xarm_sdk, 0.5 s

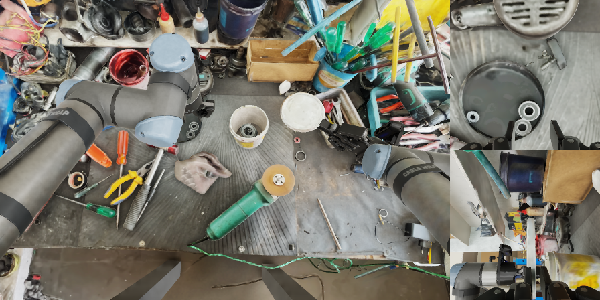R 551 -267 145, 51 86 0, -1 0 -100, 13. L 589 86 77, 0 0 -100, 3 -100 0, 41. Camera 305 -19 793, 26 1 -97, 3 -100 0
right.set_servo_cartesian([551.3, -267.1, 145.3, -90.2, 0.3, -30.9])
right.set_gripper_position(125)
left.set_servo_cartesian([589.4, 86.5, 76.8, -180.0, -0.1, 2.0])
left.set_gripper_position(394)

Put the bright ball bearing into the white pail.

right.set_servo_cartesian([551.2, -267.1, 145.3, -90.2, 0.3, -30.9])
right.set_gripper_position(1)
left.set_servo_cartesian([588.5, 88.8, 51.7, -180.0, 0.3, 1.7])
